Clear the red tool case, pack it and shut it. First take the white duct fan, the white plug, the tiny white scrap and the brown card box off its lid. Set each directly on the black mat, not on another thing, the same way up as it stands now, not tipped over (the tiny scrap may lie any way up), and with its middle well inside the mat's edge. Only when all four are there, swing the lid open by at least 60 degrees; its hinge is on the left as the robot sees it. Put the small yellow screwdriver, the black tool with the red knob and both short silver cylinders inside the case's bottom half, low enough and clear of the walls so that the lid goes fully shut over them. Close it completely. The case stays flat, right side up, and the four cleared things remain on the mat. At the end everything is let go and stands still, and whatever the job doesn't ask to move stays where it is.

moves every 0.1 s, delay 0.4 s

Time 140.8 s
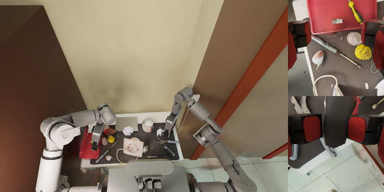C549 R559797407500600502550498586009e607702361 L420781379473596504526503597106e412643327

R469480471499481504500 L550470491498547498500
R469481472499481504500 L550470491498547497500
R468481472499482505500 L551474489498546497500
R469482472499482505500 L551478488498546498500
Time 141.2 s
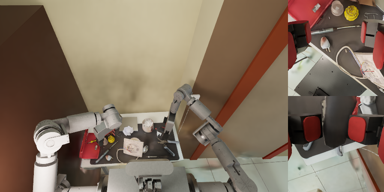C549 R549786397494600500526502597009e605699360 L442768378483597514582506557106e411638321

R468482472500482504500 L552486484501546497500
R467482473500481504500 L552495480504546494500
R468485477500483504500e488486498 L552500477505546493500e484503503
R470488481500485505500e489486498 L553502477505546493500e489507508
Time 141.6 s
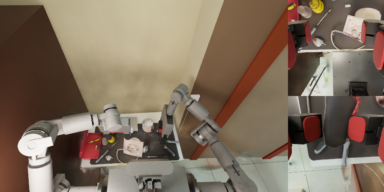C549 R536778385489599496499504600009e601697360 L464756374498598518599504490106e407638320

R469489484501486505500 L541503481504535495500
R469490486501486504500 L528502486503524496500
R476493490501489503500 L514501494501512498500
R483495493500493502500 L504501499500503500500
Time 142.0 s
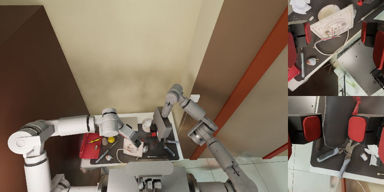C549 R523771375484598492473503596009e595693359 L486754366518597518570500429106e402640322

R491498496500496501500
R497499498e501495500
Re503495500
hold
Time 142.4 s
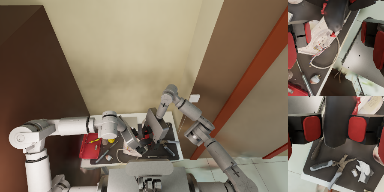C549 R512768369480598490457501590009e590690358 L496755362527595514546500411106e401643325

hold
hold
L502509502499502500495
L503517504499503501495
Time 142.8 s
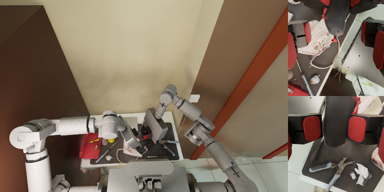C549 R511767368480597489455500589009e589689357 L496755362527595514546500411106e401643326

L504522504499504501489
L505522504499504501489
L503516503499503501489
L503511502499502501489
L502506502499501500489
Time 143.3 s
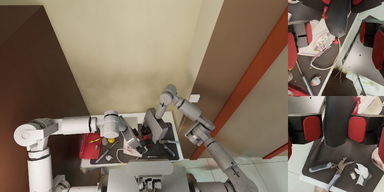C549 R511767368480597489455500589009e589689357 L497759363527596513544500410089e402645328

L501503501500501500489
L500501500500500500489
L500500500500500500489
L500500501500500500489
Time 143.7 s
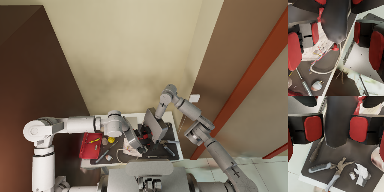C549 R510767369479597490455500589008e589688357 L499765364526596510540499408061e405649331

L500500500500500500489
L500500500500500500489
L500500500500500500491
L500500500500500500493
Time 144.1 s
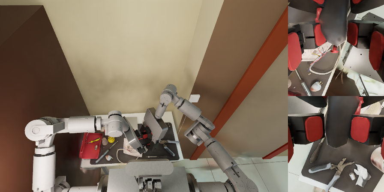C549 R510767368479597490455500589006e589688357 L499766364526596510540498408032e405649332

L500500500500500500495
R501500500500501500540 L500500500500500500495
R501500501500501500540 L500500500500500500505
R500500500500500500540
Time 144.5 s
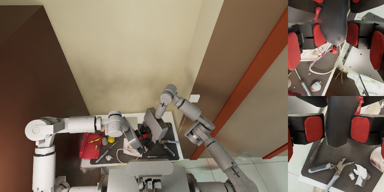C549 R510766368479597490454500589004e589688357 L499766364526596509540498408022e405650332

R499499500500500500540 L500500500500500500495
R501499501500500500540
R504500502500500500525
R513499506500500500514 L489496501500494502500
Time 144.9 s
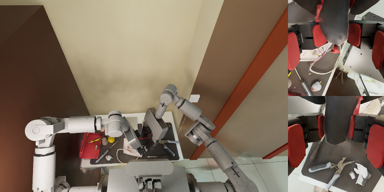C549 R510767369479597490455500589055e590688357 L499766364526596509539498408015e405649332

R520498510 L478493502501488503505
R523504514499508498500 L464489504502480504500
R523510517499516497500 L455486504502474506500
R531517526499525495500 L452485505502473506500
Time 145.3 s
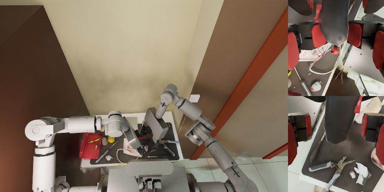C549 R512767369480597490455500589106e591688358 L498766364526596510541499409013e405648331

R539522533499531493500 L452487504502473506500
R542525535498534493500 L450496504502472505500e502479471
R542525534498534493500 L450503505503471504500e501481472
R540528534500534493500 L451513504504471502500
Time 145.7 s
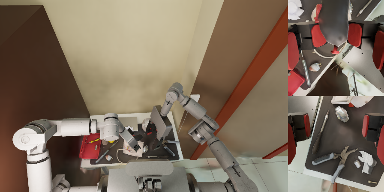C549 R521769376481598492470502595106e597690359 L483761366515597518567504426013e403640323

R537530534501534494500 L453520505505472500500
R536532535502534495500 L452523505504472500500
R535533535502534496500 L453523506504472500500
R530535530502531496500e500521500 L454524505505472500500
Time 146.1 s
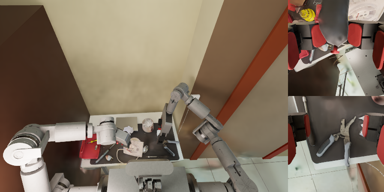C549 R538780391489599497519505598106e604693360 L461761367499597524591511460013e403633312

R527536527502529496500e494521500 L454526503505472500500e517494489
R517530517501516497500 L460527501504475498500e517497493
R508523508500504499500 L464528500503476497500
R503521504 L467530497503477496500
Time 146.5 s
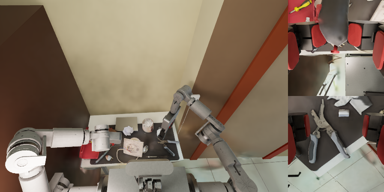C549 R553793406497600504564499577106e608698361 L441770368488595527599512502012e405630306

R501522503 L469532496503478496500
R501517501 L469532495503478497500
R500512501 L470532495503478497500
R501506501 L477525496502483497500e505509517
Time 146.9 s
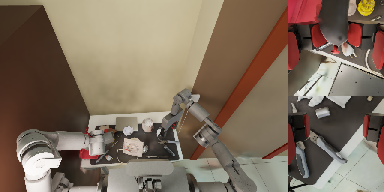C549 R558805412500600505578497563106e607704360 L424782368480594527592508539012e411629305

L484517497501489498500e494508517
Re499505499 L493508499501495499500
Re499505499 L498502500
hold
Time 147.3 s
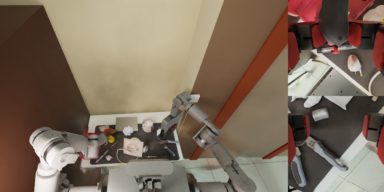C549 R559811412500600504578497563106e607708360 L412794366477594525575501567012e419631308

hold
hold
hold
hold
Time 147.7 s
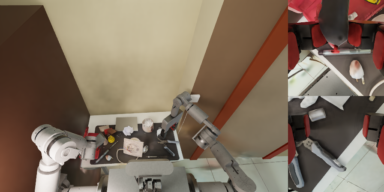C549 R559812413501600505578497562106e606709360 L409798365476594524570499572012e418632312

hold
hold
R497502497500501501495 L498505503501500501507
R494504495499501501495 L495509505
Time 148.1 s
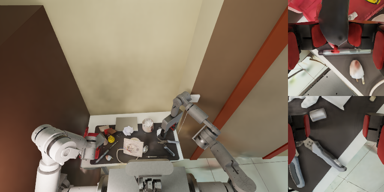C549 R559812413501600505578497562106e606709360 L409798365476594524570499572012e418632312

R495505495499501501493 L493513506501500501500e500509516
R495505496500501501493 L492516507502500501500e496512520
R495506496499502501493 L493516507
R496505496499503501493 L493514506501501501500
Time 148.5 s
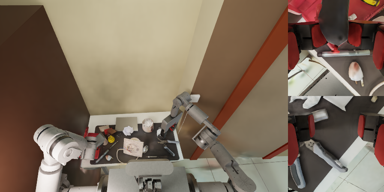C549 R558812412500600505578497562098e607710360 L408799366476594525570499572012e420633313

R495504496499502501493 L495512504
R494504496499500501493 L497510503e476512520
R494503497500499500493 L498508502e468512520
R494502497500499500493 L499505502
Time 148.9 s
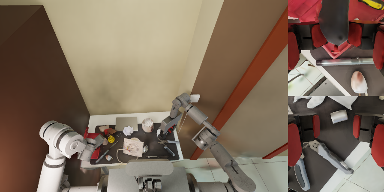C549 R557814410499600504580499560078e606711360 L404805369474593527569498572012e419637319

R496502498500499500493 L499502500
R499501500500499500493 Le481506508
R500501500500499500493 Le481506507
R500500500500500500493
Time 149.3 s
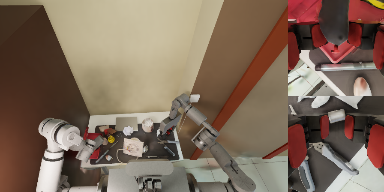C549 R555816409498600503580500560046e606712360 L403809370474593527570499572012e413641325

R500497500500500500495
R500495500
R499487499 Le484506506
R500480498 Le482507507
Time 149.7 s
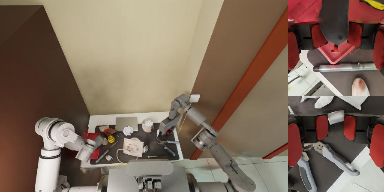C549 R554816408498600503579500561019e605712359 L403809370474593527569498572012e408643327

R498476498
R496475497
R497485498
R498495499 Le491504504
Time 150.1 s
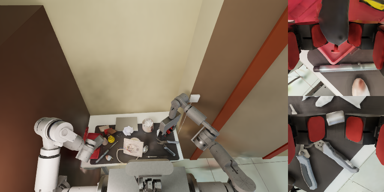C549 R554813408498600502579500561003e605711360 L403809370474593527569498572012e407644328

R500500500 Le493504503
hold
hold
hold
